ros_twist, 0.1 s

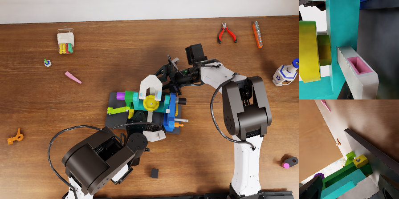R 413 -4 67, -9 94 -34, -36 -35 -87, 63. L 316 50 48, 93 -18 -31, -32 0 -95, 0. Camera 33 35 906, 36 -2 -93, -4 -100 1

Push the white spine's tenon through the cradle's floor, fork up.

right_twist: {linear: {x: 0.000, y: 0.000, z: 0.000}, angular: {x: -0.01, y: -0.01, z: 0.04}}
right_gripper: {position: 0.064}
left_twist: {linear: {x: 0.000, y: 0.000, z: 0.000}, angular: {x: 0.00, y: 0.00, z: 0.00}}
left_gripper: {position: 0.000}
